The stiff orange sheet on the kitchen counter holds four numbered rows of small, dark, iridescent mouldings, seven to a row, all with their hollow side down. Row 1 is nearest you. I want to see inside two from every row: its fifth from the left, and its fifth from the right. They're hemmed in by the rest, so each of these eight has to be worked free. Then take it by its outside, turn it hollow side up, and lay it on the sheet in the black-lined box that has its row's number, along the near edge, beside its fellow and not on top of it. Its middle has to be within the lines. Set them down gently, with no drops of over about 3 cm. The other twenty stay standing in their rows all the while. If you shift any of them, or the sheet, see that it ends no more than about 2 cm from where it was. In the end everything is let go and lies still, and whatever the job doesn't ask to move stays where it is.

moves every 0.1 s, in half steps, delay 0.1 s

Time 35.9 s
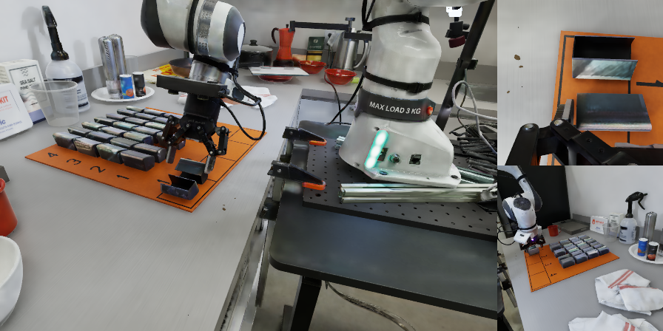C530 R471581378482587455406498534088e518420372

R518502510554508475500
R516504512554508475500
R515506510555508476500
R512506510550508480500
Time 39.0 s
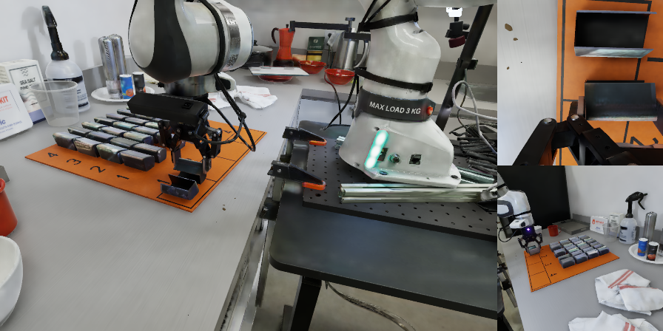C530 R474581381500600501406500534066e524421353

R507492495496496502487
R507486495482498506487
R507482492470500511487
R505482494454502516490
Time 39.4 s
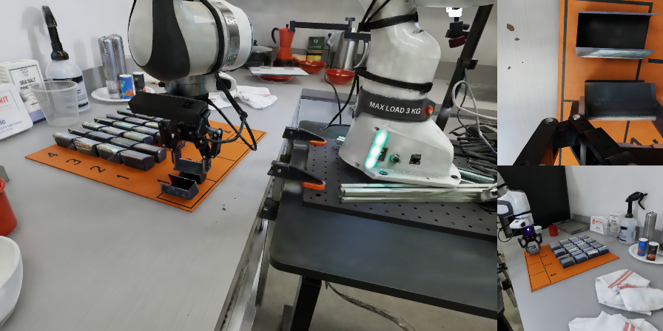C530 R474581381499600498406500533064e524420355

R502482494446502519490
R498482490442502521490
R492482488442502524490
R487484481444500525490
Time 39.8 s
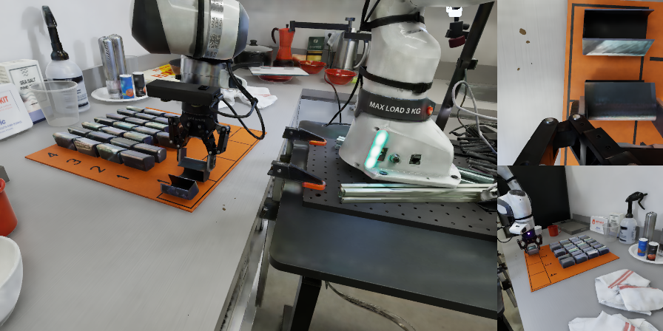C530 R475580382492596475406501535064e522418367

R487488478445500524490
R488492477446502525490
R487496478448502524490
R489504482449504522490
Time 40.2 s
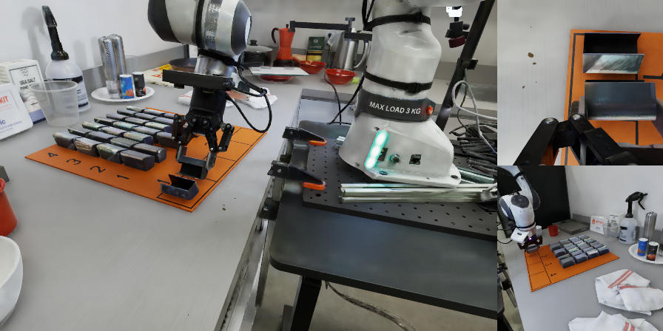C530 R475578378481584448406501535064e521418378

R491512486450504520490
R491520486449504519490
R492524488449502519490
R494526492464502514490
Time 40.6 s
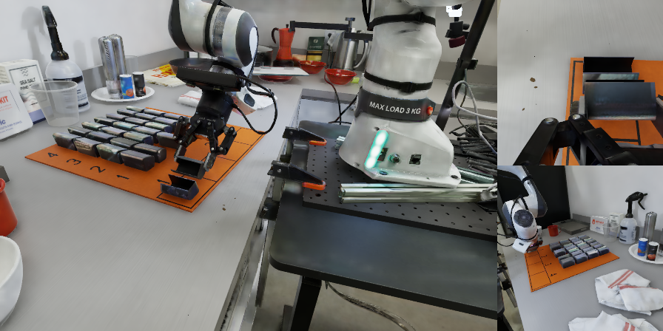C530 R474576375471564429407500537064e515423385

R494530492470500511490
R495530485471500509490
R493524483478500507490
R496522486486500504490
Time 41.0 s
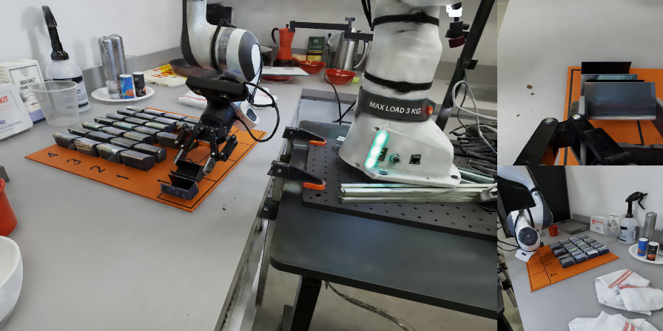C530 R473578375467550420408499538064e508431391

R496520489492500501490
R495514490
R495512490
R497512495
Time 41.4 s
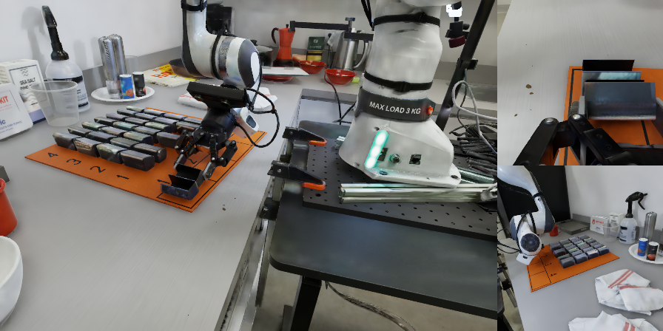C530 R473580374466547418407500538064e505435393

R500512494
R500512494497500500524
R500512494496500502524
R500510494496502502523
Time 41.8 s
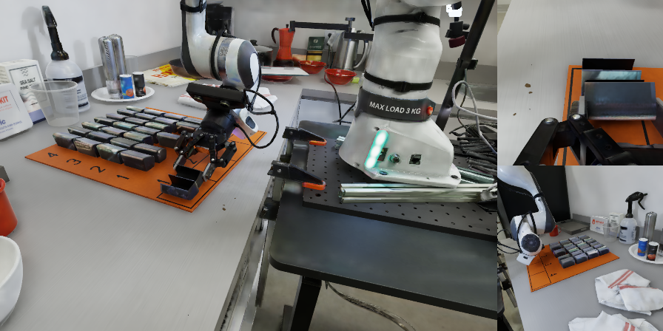C530 R473581374467547418407499537069e504435393

R500510494496502499515
R500510494496502499506
R500508494
R498508496
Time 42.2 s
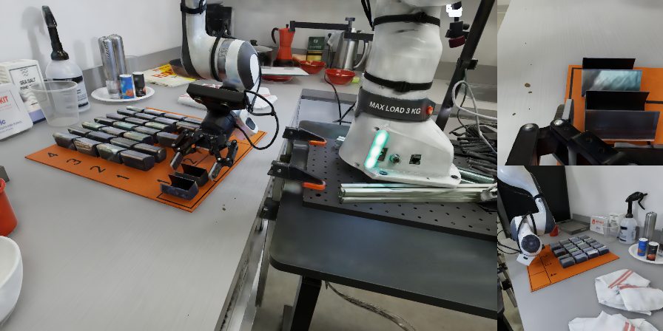C530 R473581374466546418407499538088e504436393

R498506499
hold
hold
hold
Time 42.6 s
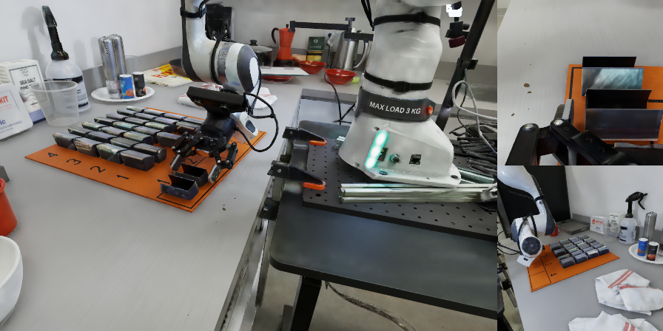C530 R473582374466545418408500538088e503437393

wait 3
R500476500510500498500
R500456500522500496500
R503430500538500490500
R505404497550502488500
R500400506554504486500
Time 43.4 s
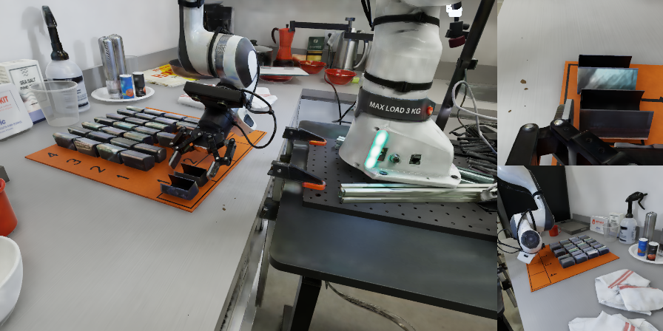C530 R472580375468554422407498537088e508431390

R498406514557506486500
R491430540553508488500
R487456563547508488500
R491476569539506489500
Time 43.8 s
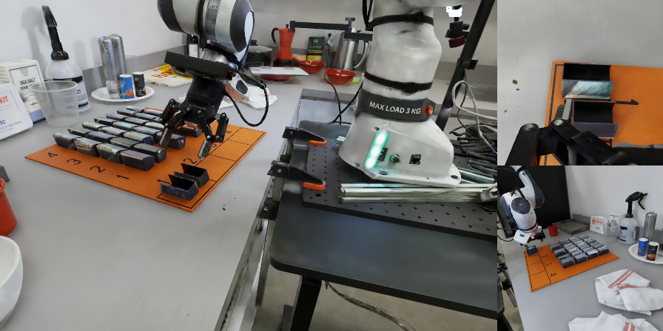C530 R467570378470575441407492537088e523416382

R486490580537504487500
R479496588540504487500
R471496586539504489500
R463496585539504489500
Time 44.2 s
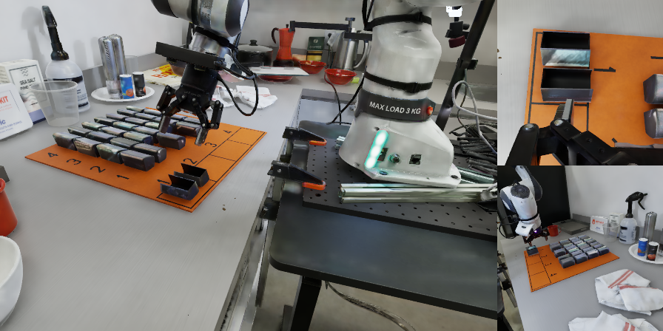C530 R465568389472586457408489538088e528413381

R461498588542504489500
R462502586540504487500
R458504591542506489500
R457506595545506488500
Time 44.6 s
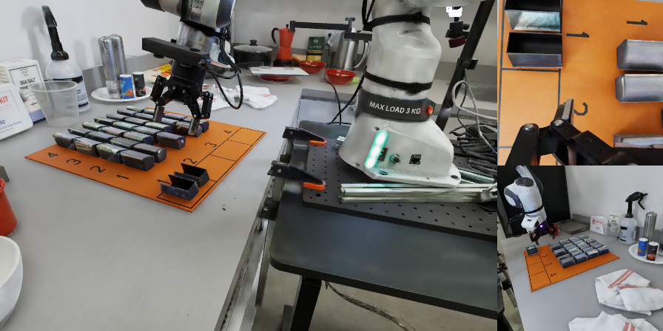C530 R459567401475593473408486538088e527414379

R458506591542506489500
R456506594543506490500
R453506597543508490500
R454504593543508490500
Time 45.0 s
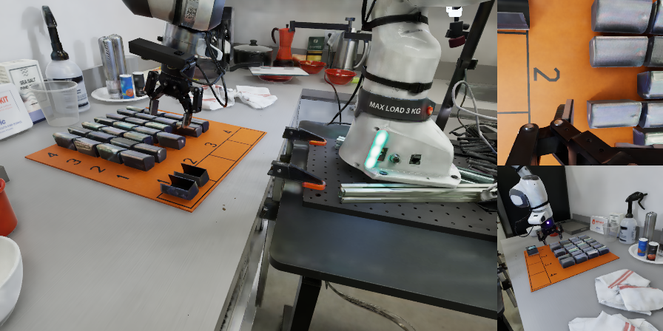C530 R453568413479597491409484538088e522417375

R451502596545508491500
R449502599548508491500
R452500588545506491500
R456504584549508489500
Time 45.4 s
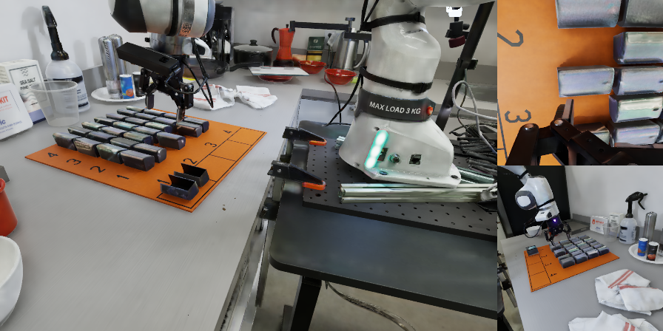C530 R448568425484598510409481538088e516423367

R457506580555510489500
R465520562553508491500
R469532545548506494500
R477538533541504496500
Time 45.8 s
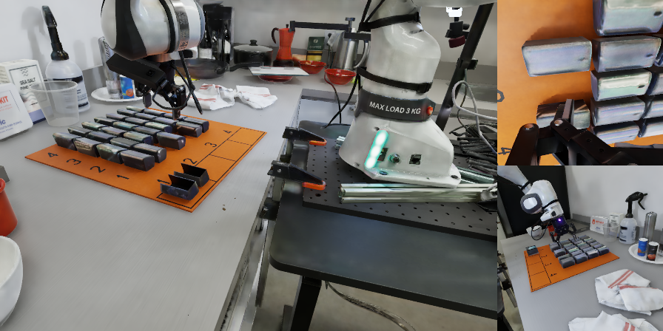C530 R444571433490595529410479539088e509434355

R481526528531502498500
R482516527521500500500
R480506523514498502500
R480502517510498504500
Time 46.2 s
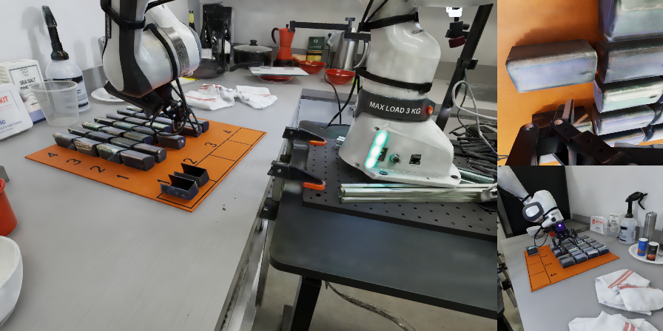C530 R444578435494591541410477538088e505446346

R480502511506498505500
R481506507505498504500
R482508506
R482508506
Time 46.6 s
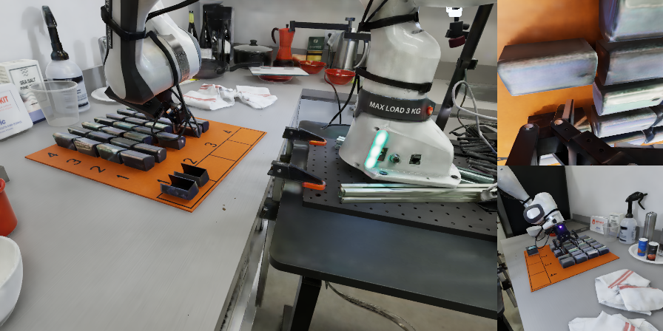C530 R444580437494590542410477537088e504449346

R482502506503500505500
R482498506503500505500
R480494504503500505500
R480492504503498505500
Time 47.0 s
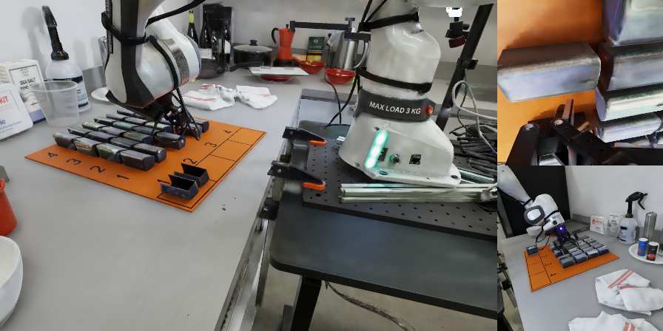C530 R444582437495590543410477537088e503450346

R482492503503498505500
R482492503503498505500
R487494502
R492496501
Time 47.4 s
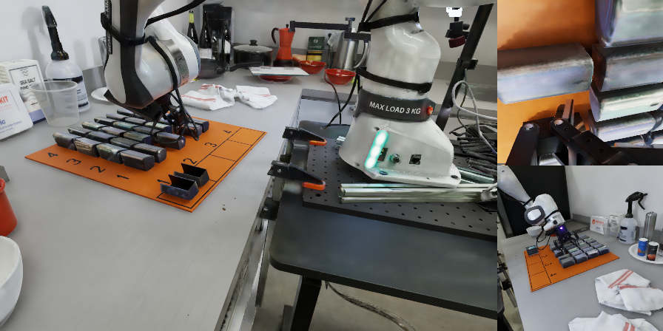C530 R443581437493590543410475536088e503450346

R496496502
hold
hold
hold
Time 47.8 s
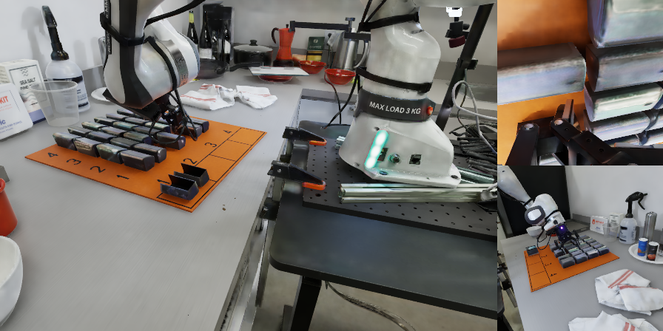C530 R442581437492589544410474536088e503450347

hold
R498502496498500499486
R497506495498498499486
R497508495498498499488
R498510496
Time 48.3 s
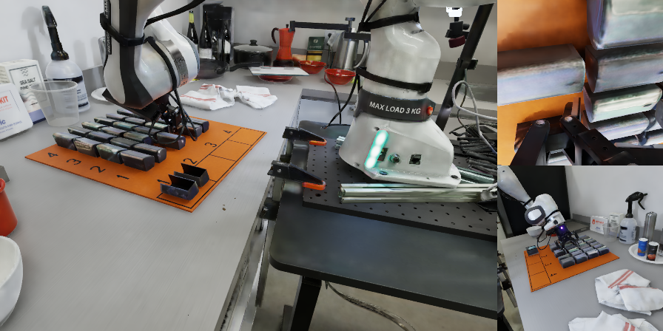C530 R441581437492590544410474536074e503450347

R504508495
R508506497
R517504496
R524502494
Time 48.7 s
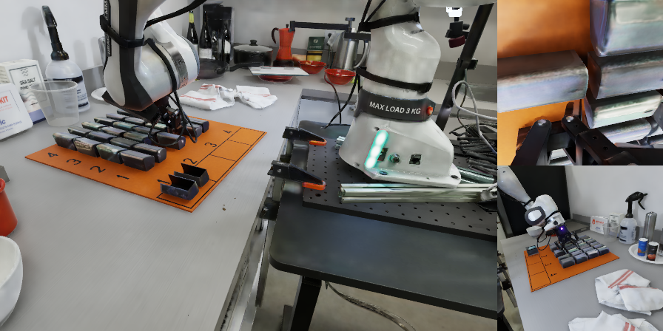C530 R441582436492590543410475536073e502450347

R531500492
R533498489
R532496488
R523494488494500492500
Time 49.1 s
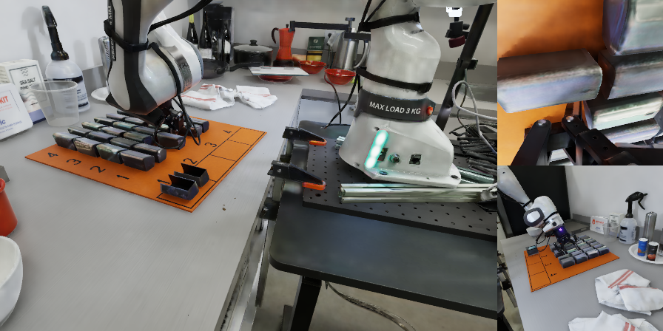C530 R444583436492589544410474535073e502450347

R518494489490500484500
R514494491487500473507
R508492494485502468507
R503486497488502468505
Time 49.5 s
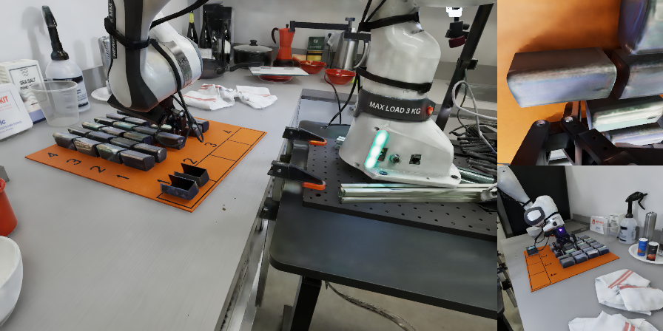C530 R446584435499591541408483535078e503450347

R501486498488502468500
R503488500494502476500
R503492500497500482500
R507496501499500489471
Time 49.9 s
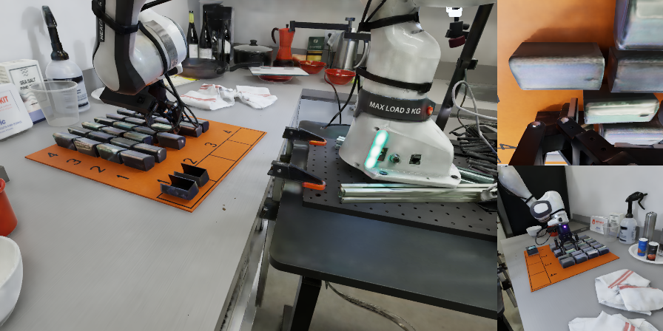C530 R445581435510593535407496536080e503449348

R511500499501502490471
R510500501501502493474
R510498501501502493484
R508498499502502494487
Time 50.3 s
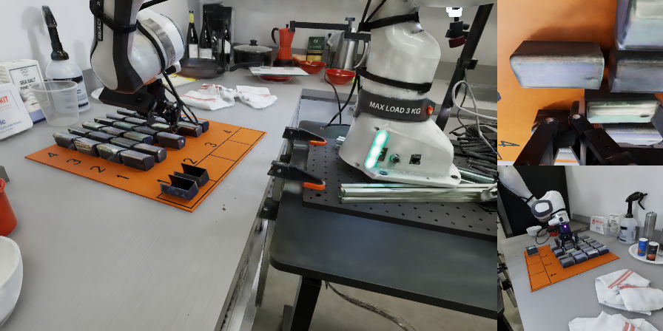C530 R445582435511593534407498536064e502450348

R508498499502502494487
R507498501501500496487
R506498500
hold
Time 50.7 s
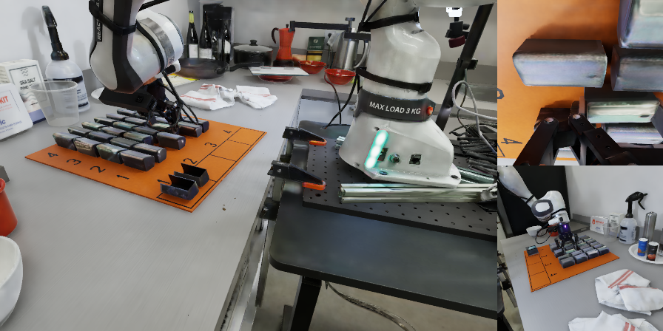C530 R446581435513593535407500537064e503450347

hold
R500488494
R497478492
R493450486495500503490
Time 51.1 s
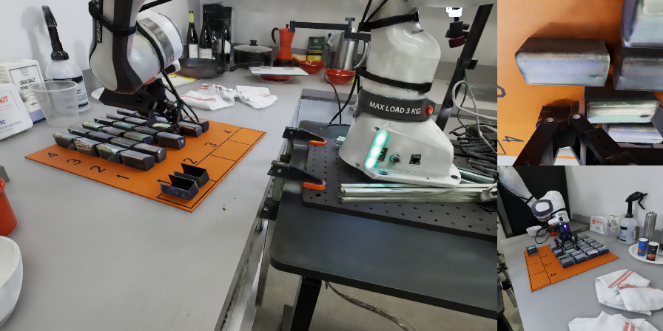C530 R446581435514593535407500536064e503450346

R494428482489500504490
R505416470472502510490
R517414459459502517490
R538432441448500521490
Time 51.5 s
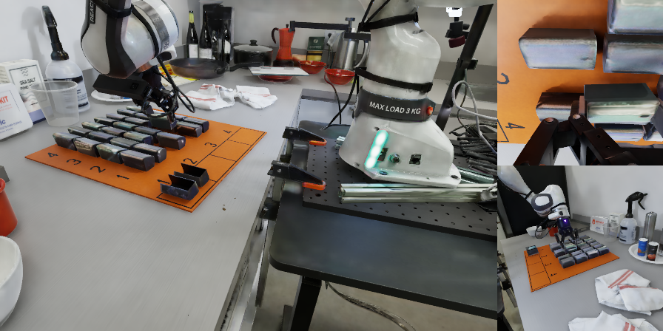C530 R445573435513593533407500537064e506446346

R553450424439498524490
R559470411435498526490
R561482402434498527490
R557486401437498530490
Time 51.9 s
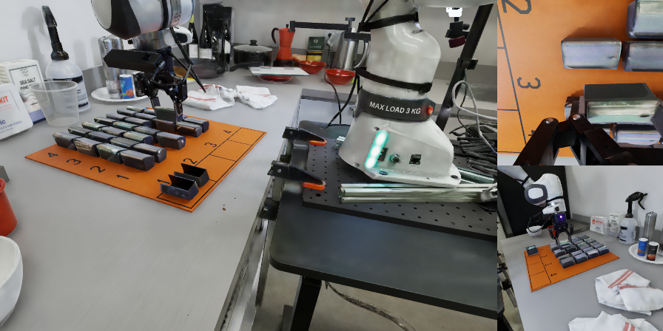C530 R452567428507599511408502539064e512430356

R554484401438498531490
R551480404441498531490
R552476407443498532490
R549474410446498532490
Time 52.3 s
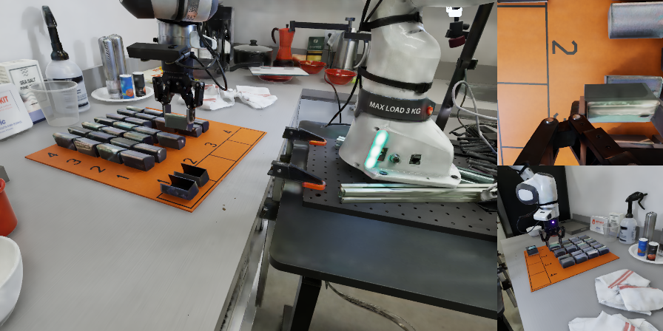C530 R461568416497599483408504538064e519420369

R549474413446500532490
R547474416448500532490
R545476420448500532490
R540480429451502532490
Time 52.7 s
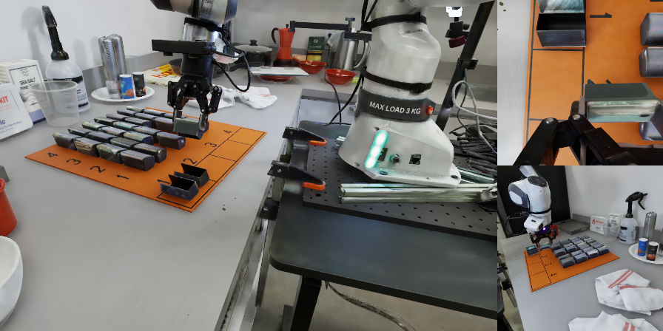C530 R469567405487589457407505537064e524415378

R535486435451502532490
R529506446452504530490
R524526454454504529490
R519552469456504526490
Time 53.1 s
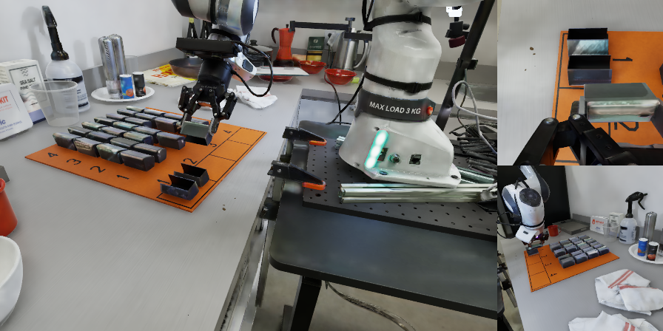C530 R475565394476572435407503537064e523416385

R515570476458502524490
R506576487467502519490
R500578494476500516490
R493568499488500511490
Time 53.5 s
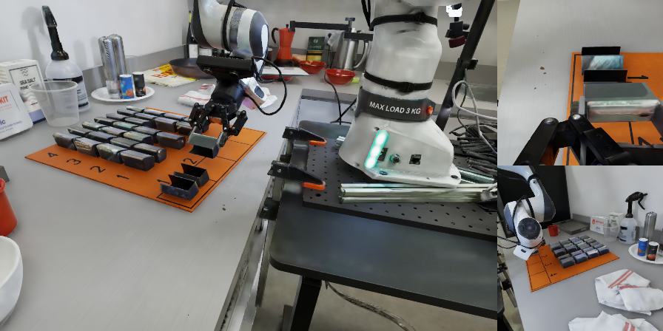C530 R479571390469553421407503538064e511427392

R486556501496500507490
R483538501502502507490
R483524501502502507490
R485516502502502507490
